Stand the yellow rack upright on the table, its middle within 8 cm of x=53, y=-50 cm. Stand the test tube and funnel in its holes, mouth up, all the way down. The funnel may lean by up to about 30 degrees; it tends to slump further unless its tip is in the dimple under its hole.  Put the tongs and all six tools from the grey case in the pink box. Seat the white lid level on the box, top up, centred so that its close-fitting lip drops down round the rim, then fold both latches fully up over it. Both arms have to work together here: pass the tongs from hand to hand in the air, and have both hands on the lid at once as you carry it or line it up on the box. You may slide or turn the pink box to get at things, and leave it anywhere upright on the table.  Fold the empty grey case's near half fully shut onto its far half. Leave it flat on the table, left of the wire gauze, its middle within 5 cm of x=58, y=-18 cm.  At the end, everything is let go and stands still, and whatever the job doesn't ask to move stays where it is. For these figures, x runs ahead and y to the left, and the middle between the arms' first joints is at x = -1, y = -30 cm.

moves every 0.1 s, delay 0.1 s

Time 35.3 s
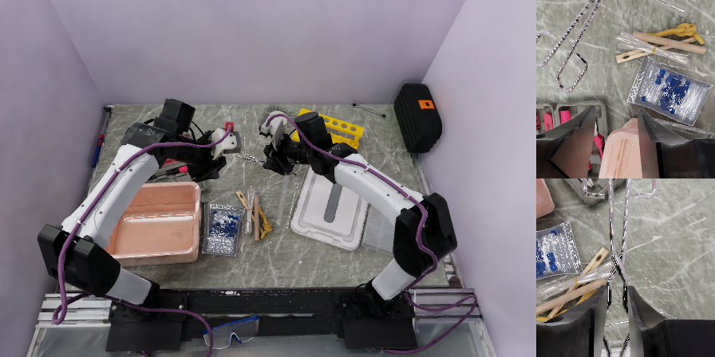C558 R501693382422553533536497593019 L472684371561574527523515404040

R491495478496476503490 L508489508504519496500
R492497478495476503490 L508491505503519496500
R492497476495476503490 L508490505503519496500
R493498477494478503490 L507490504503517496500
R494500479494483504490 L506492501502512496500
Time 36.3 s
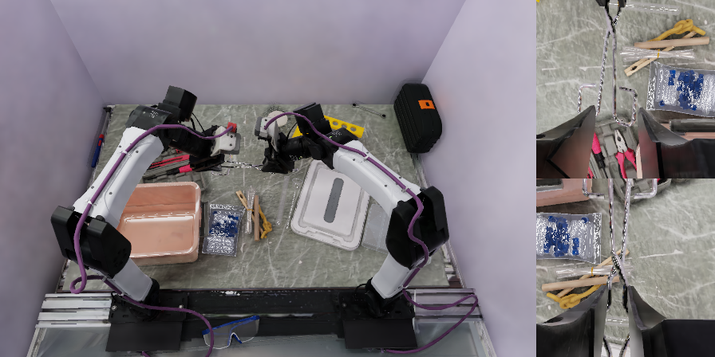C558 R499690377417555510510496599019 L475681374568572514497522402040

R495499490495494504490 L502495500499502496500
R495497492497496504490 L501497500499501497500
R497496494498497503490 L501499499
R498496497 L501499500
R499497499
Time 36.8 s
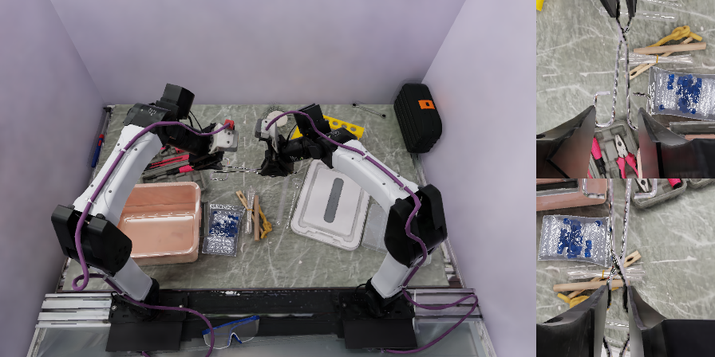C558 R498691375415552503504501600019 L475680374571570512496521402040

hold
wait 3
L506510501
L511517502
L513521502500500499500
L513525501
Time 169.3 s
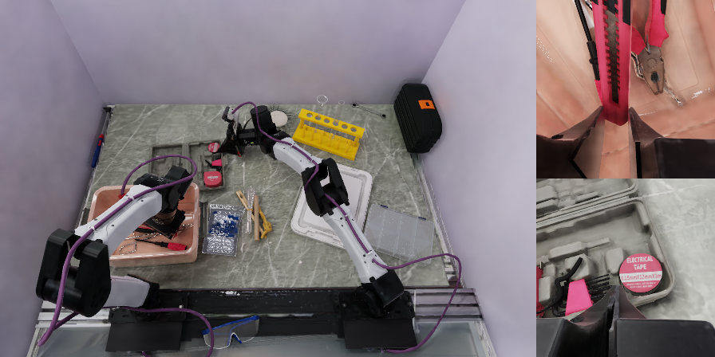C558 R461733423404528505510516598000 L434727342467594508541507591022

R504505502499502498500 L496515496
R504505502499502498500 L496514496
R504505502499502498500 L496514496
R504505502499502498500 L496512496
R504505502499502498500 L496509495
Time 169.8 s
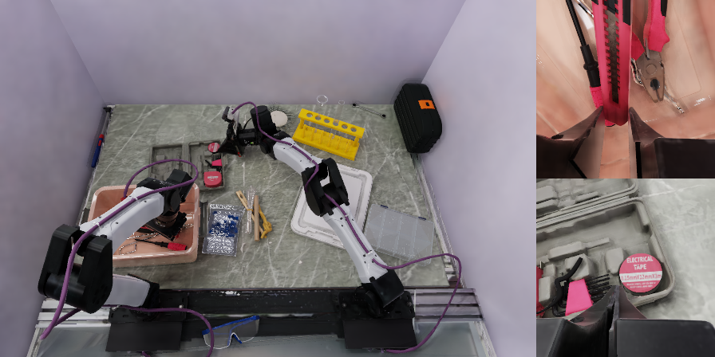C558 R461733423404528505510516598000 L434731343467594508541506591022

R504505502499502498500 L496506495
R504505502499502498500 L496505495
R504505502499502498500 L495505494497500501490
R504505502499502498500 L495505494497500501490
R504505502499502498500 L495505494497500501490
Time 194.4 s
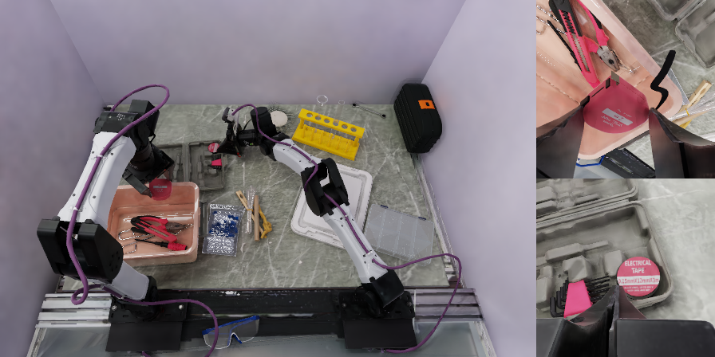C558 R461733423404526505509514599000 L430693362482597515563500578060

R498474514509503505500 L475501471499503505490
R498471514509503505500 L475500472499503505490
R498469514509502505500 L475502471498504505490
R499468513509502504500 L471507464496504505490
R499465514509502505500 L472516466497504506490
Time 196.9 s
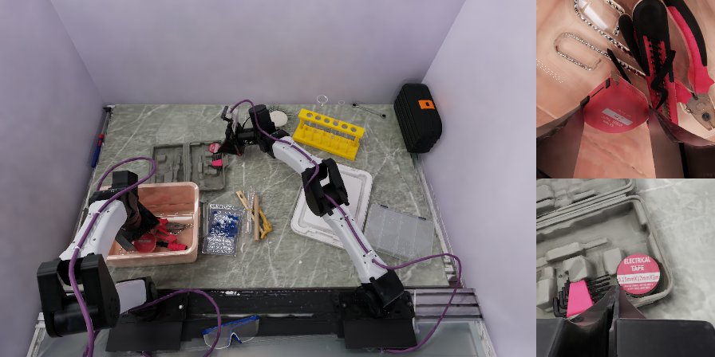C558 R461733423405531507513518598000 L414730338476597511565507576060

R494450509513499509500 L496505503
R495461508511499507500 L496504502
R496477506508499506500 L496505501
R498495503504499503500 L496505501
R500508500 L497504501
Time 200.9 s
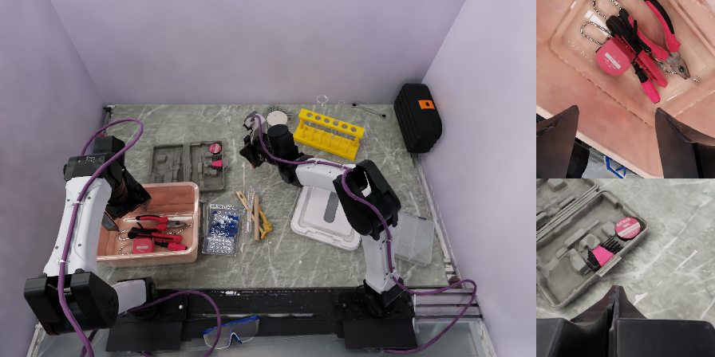C558 R483713406426535557563508577000 L415699343475596514570508571072

R526471484504524504500 L523487540505519499500
R526474486504523504500 L523490539505519498500
R527476485504524504500 L525492545506521498500
R529479485503525504500 L526491549507522497500
R529481485503524503500 L526490548508521497500
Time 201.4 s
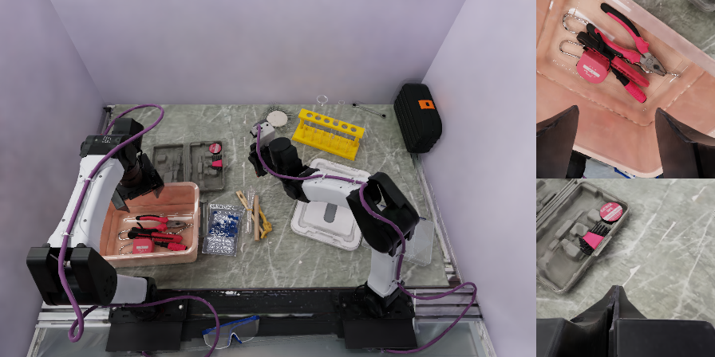C558 R491710399440536572578505562000 L421697355478596519583508556072

R531481484503525503500 L528490550509522497500
R533483483502526503500 L529490551509522496500
R533488483501524502500 L528490549509521496500
R535490481500525501500 L530490551509522496500
R537491480500526501500 L531491551509523496500
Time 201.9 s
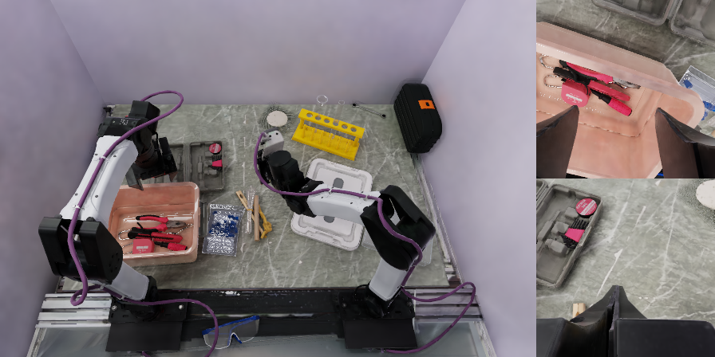C558 R498706392458535584590504544000 L428697369485595527593505537072

R536494480500525501500 L530490548509522497500
R538494477500526500500 L531493550509524496500
R541495477500527500500 L531495550509525496500
R539496479500525500500 L529495546509523496500
R541497477500526500500 L530499547509524496500
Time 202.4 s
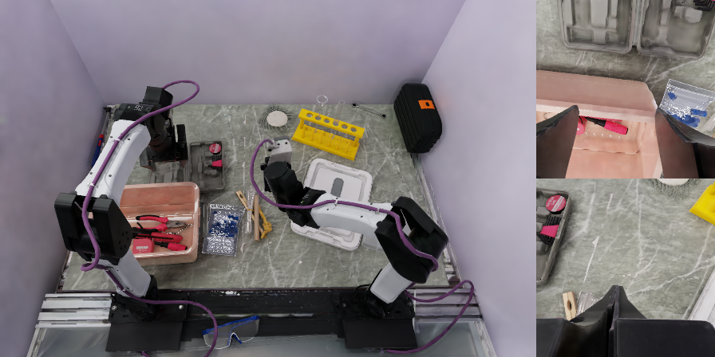C558 R506704385478536591597503522000 L435698383492594533599503515072

R544497475500528499500 L531501548510526496500
R540499477500525499500 L529500544510523496500
R542498475500526498500 L529504546510524496500
R545496475501527498500 L530507546510526495500
R540494478502524498500 L528505543510523495500
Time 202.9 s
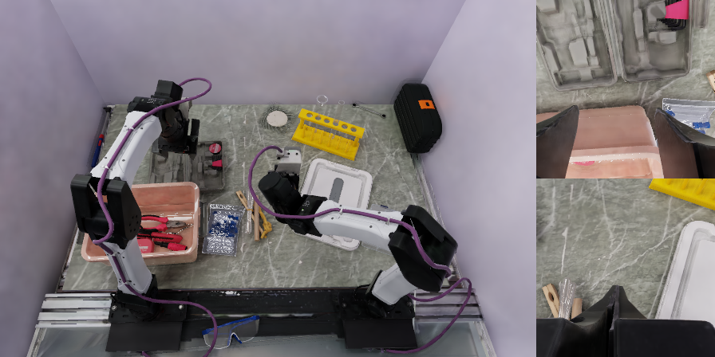C558 R515705377500539592600501499000 L440703395501593537600502492072

R539489477503525499500 L528510544510524495500
R541487477504527499500 L527513545511525495500
R538487479504525499500 L525509542511523495500
R532490484505519498500 L526512544511524494500
R527495490504513496500 L526514545512525494500
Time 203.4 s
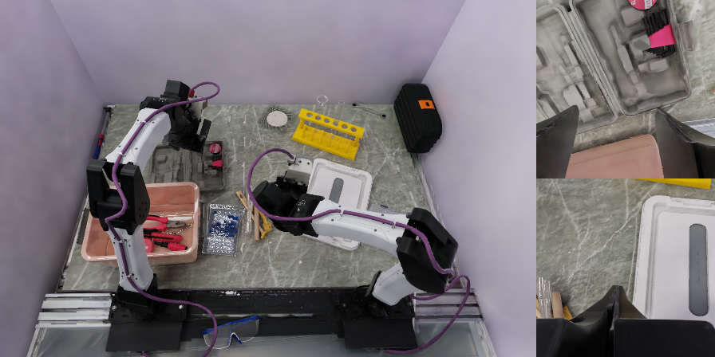C558 R523703370521542588597502476000 L445712406511592538595501470072

R521498494504508495500 L525510543512523494500
R515496497505506495500 L525512542511523494500
R512494499505505496500 L524511539511521495500
R511494499506504496500 L523508538511520494500
R509494500505503496500 L522506533510518494500
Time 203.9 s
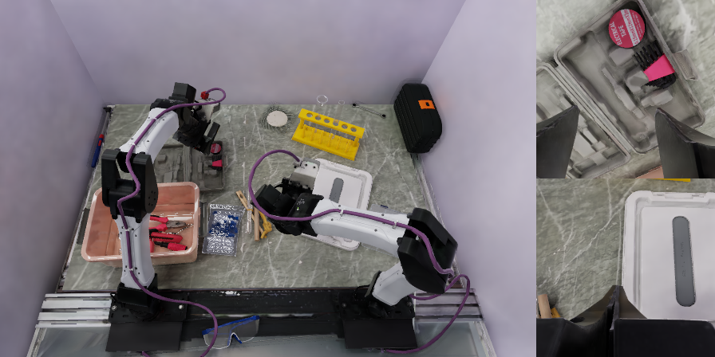C558 R527703368527542587595500470000 L449722415521590538587501450072

R507495500504503497500 L521504528509514494500
R506497500503502497500 L520501524509511494500
R505499500 L519499521508508495500
L518499519507507495500
L517501517506506495500
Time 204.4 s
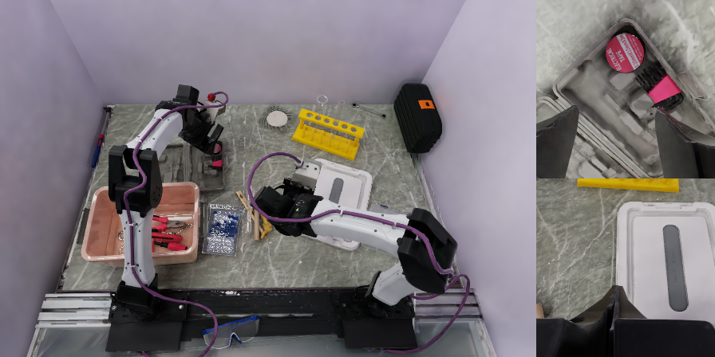C558 R529701368531537588594499467000 L451727420526589538581502442072

R500502499 L517501517506506495500
R500502499 L518500517506506495500
R500502499 L519499516506506494500
R500502499 L518497514505505494500
L518494513505505494500
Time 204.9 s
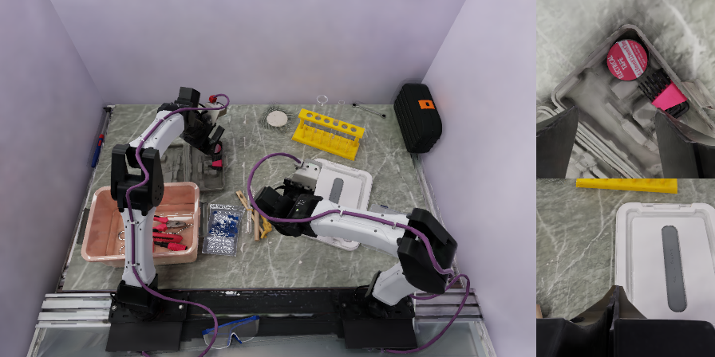C558 R529701368531536588594499467000 L451730421526589538581502441072

L517493513505505495500
L517492513506505495500
L517492513506505495500
L516493511505505495500
L513494508504504496500
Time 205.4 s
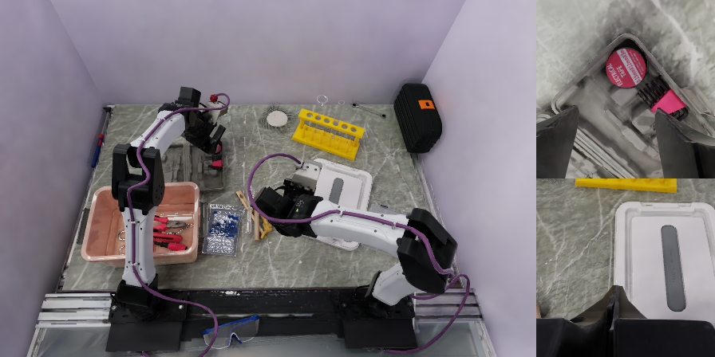C558 R529702368532536588594498467000 L453730423529587540580501440072

L507496504502502498500
L502499501
hold
L498501499
L498501499
L498501499
L498501499
L498501499
L498501499
L498501499
L498501499
L498501499499500501476
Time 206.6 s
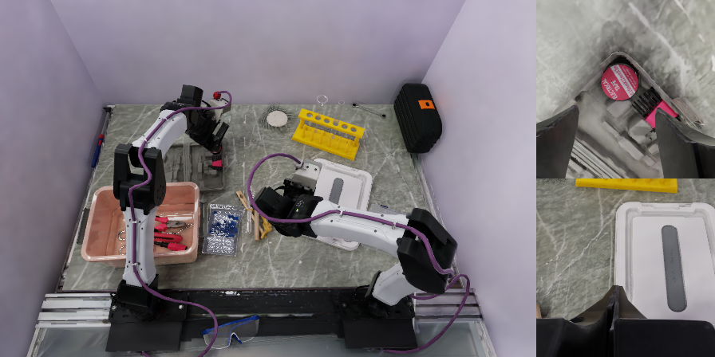C558 R529702368531536588594498467000 L456728425532585542578501437072

L498501499499500501476
L498501499499500501483
L498501498
L498500498
hold
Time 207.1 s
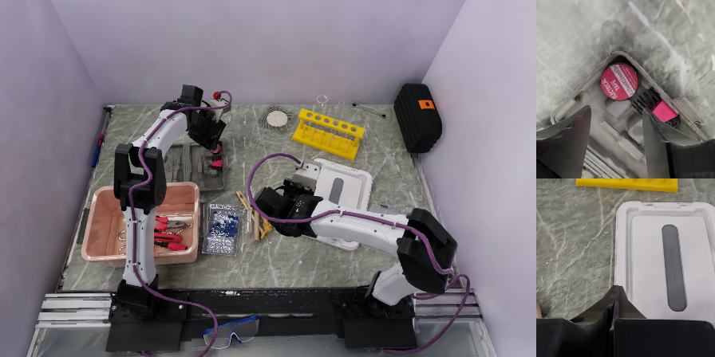C558 R529702368531537588594498467000 L456728425532585541578501437049

hold
L501507502
L502513504
L503514504
L504516505
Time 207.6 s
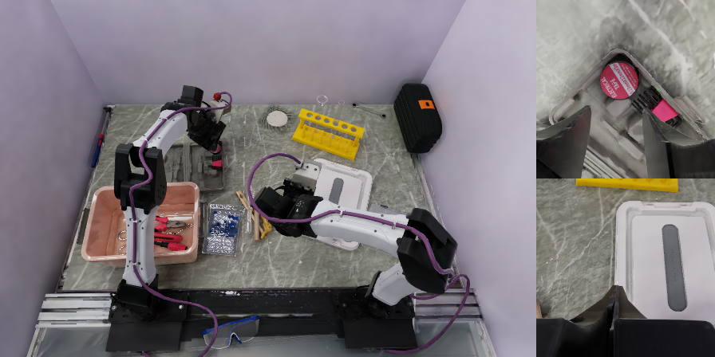C558 R529702368531537588594498467000 L456730425532586540578500437049

L505514506
L506512507
L506512506
L506513505
L506511504
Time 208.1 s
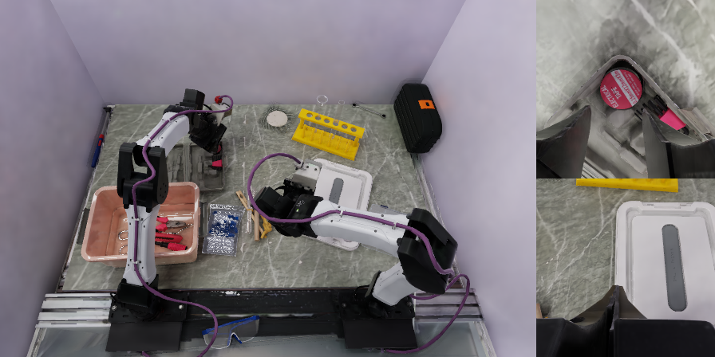C558 R529702368531537588594499467000 L456734426531586540578501437049

L507511504
L507511504
L507511504
L506510502
L505507502
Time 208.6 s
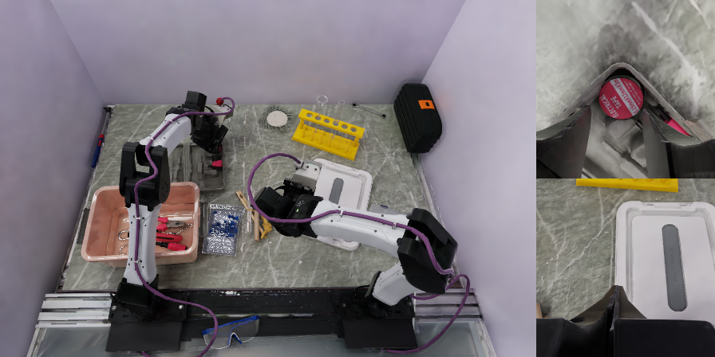C558 R529702368531537588594499467000 L457737427531586540578501437049

L505504502
L505503502
L505503501
L505503501
L504504500
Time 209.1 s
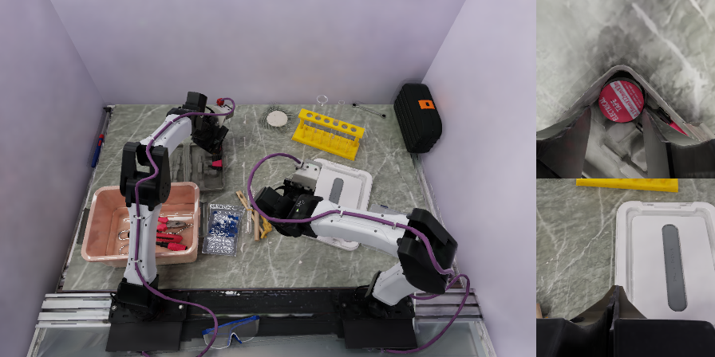C558 R529702368531537588594499467000 L457738427531586540578501437049

L503504499
L501505498
L499504498
L499504498
L499503498
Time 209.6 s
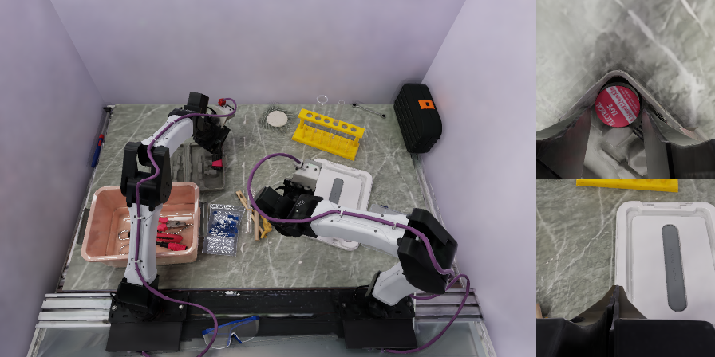C558 R529702368531537588594499467000 L458738428532585541577502437049

L499503498
L499503498
L498503497
L498503497
L499503497
L498505497
L498507497
L498507497
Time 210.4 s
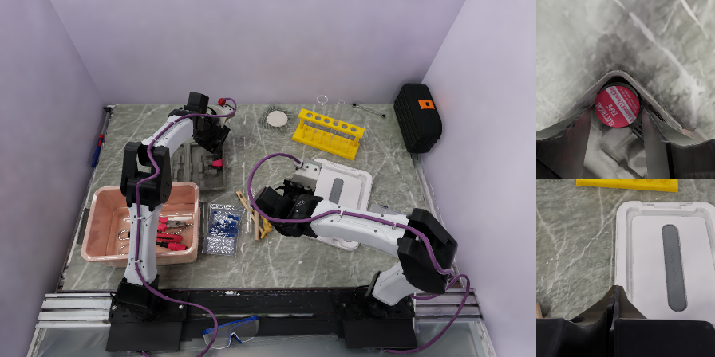C558 R529702368531537588594499467000 L459738428532585542578502437049

L498506497
L498507496
L498506496
L498506496
L498506496
L498506496
L498506496
L498506496
L498506496
L498506496
L498506496
L498506496
L498506496498500500460
L498506496498500500460
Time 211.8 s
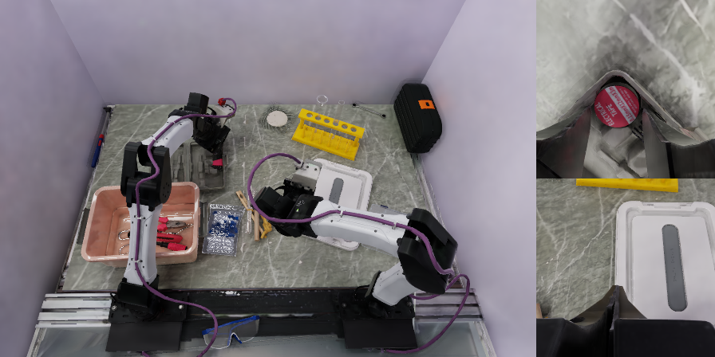C558 R529702368531537588594499467000 L459738428532585543578502437045

L498504497499500500461
L498504497498500500460
L498504497498500500460
L498495497
L498486497
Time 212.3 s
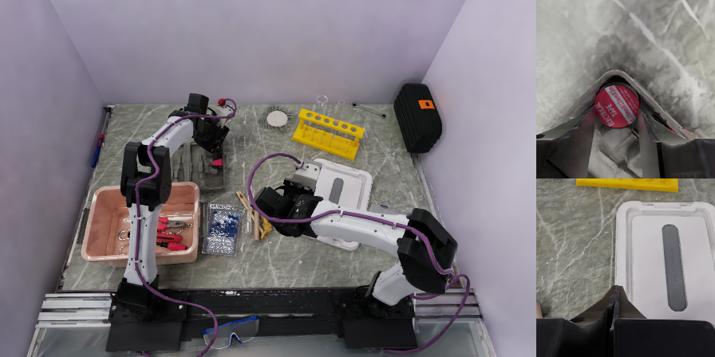C558 R529702368531537588594499467000 L459738428532585543578502437041

L499476495
L499466492
L499456491
L500446491
L500447494
L501448499505500499490
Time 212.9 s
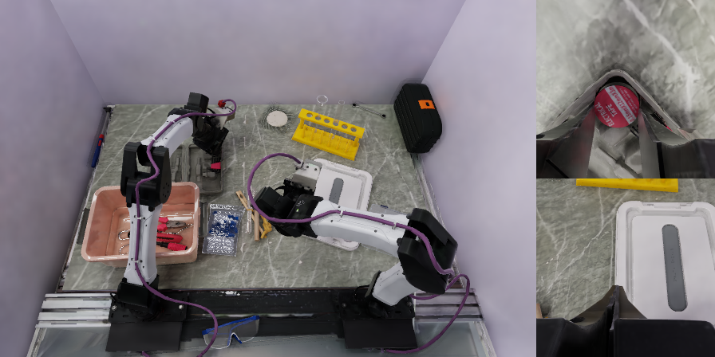C558 R529702368531537588594499467000 L458738424531588537578499437041

L502450503507500498490
L502453506507500498490
L503455506507500498490
L503456508508500498490
L503458509509500498490
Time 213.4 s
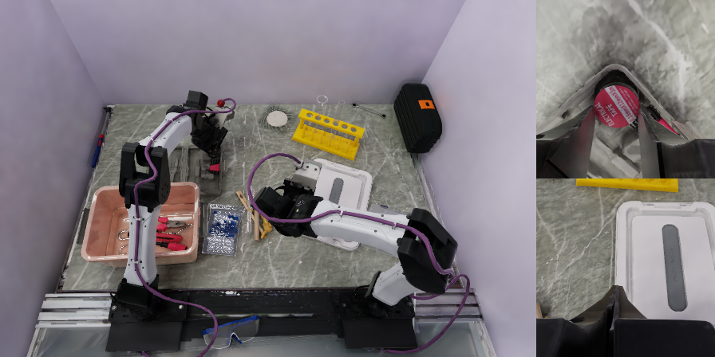C558 R529702368531537588594499467000 L457734422531589535578498437041

L503466509508500498490
L502481505504500499490
L502499502
L501512498
L501515496496501501490
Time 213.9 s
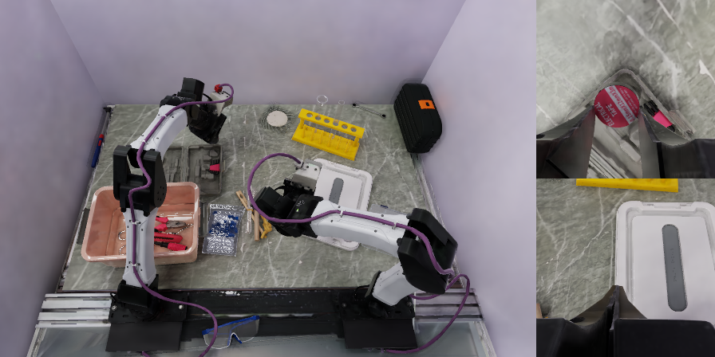C558 R529702368531537588594499467000 L458721426532584544578503438041

L501514497497501500490
L501513498
L501513499
L501512499
L501510499
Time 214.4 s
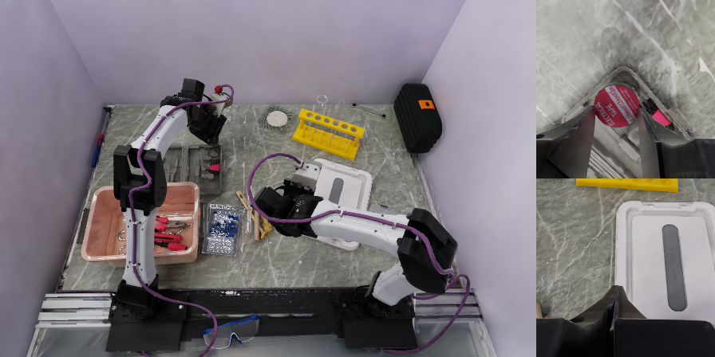C558 R529702368531537588594499467000 L458722425532585543578502438041

L501505499
hold
hold
hold
hold
